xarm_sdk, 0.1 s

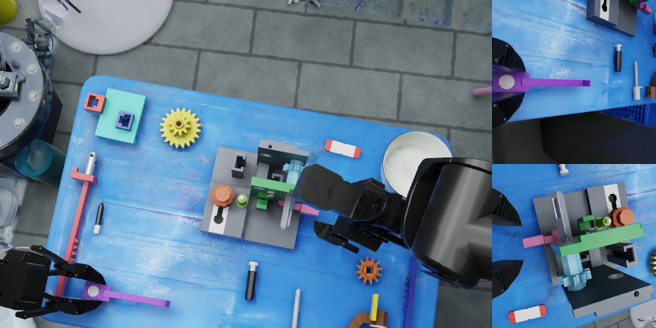R 311 -124 80, 16 30 -94, 92 -38 4, 39. L 188 236 40, -11 -69 -71, -99 15 0, 24. Camera 172 0 1089, 21 0 -98, 1 -100 0
right.set_servo_cartesian([310.7, -124.4, 79.7, 177.8, -20.0, 68.3])
right.set_gripper_position(350)
left.set_servo_cartesian([187.5, 236.3, 40.1, -179.9, -44.4, -98.9])
left.set_gripper_position(214)

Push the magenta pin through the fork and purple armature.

right.set_servo_cartesian([294.1, -135.6, 80.9, 177.6, -19.5, 52.4])
right.set_gripper_position(364)
left.set_servo_cartesian([188.3, 235.0, 52.5, -179.7, -44.4, -99.0])
left.set_gripper_position(0)
